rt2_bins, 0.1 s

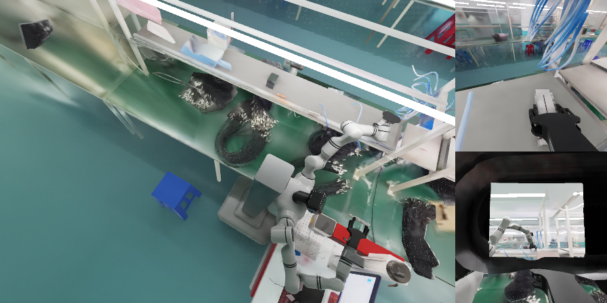R 320 23 532, 0 100 10, 100 0 -1, 60. L 296 713 467, 22 68 -70, 95 -30 0, 60. Camera -230 -412 1696, -20 35 -92, 87 50 0

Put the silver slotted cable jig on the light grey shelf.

0 128 128 128 128 128 128 181 128 128 127 128 128 128 183
